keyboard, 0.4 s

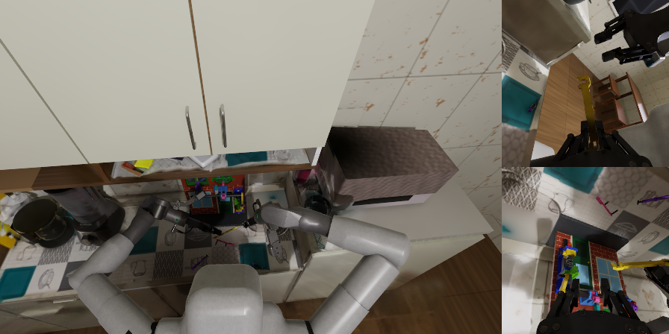R 14 928 482, -29 89 35, -83 -6 -55, 29. L -107 972 455, 93 26 -25, 9 -84 -54, 11. Camera 1231, 2 77 63, 100 -2 0

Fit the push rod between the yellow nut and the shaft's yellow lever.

R> a12 s5 i10 q22 l2 L> x11
